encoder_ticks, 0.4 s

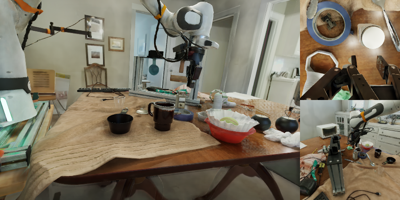R joints -4 38 -7 -82 5 118 12, 701 -112 136, -4 2 -100, 40 92 0, 35. Camera 195 -650 210, 46 86 -22, 89 -46 8
1999,2484,1974,1111,2100,3392,2180,35

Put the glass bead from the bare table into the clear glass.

2028,2526,1916,1172,2137,3372,2474,36
